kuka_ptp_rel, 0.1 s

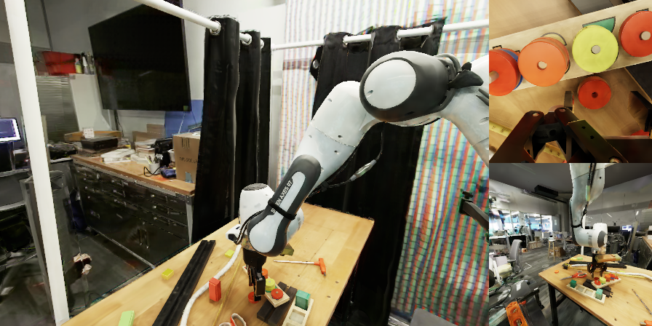R joints -11 38 12 -119 -17 155 -47, 571 31 35, -1 0 -100, -87 49 1, 55. Camera 136 468 606, 71 -65 -25, -68 -74 -1

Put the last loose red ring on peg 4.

PTP_REL {A1 -0.06, A2 0.04, A3 0.03, A4 0.03, A5 -0.06, A6 -0.03, A7 0.01}
GRIP(55.0)
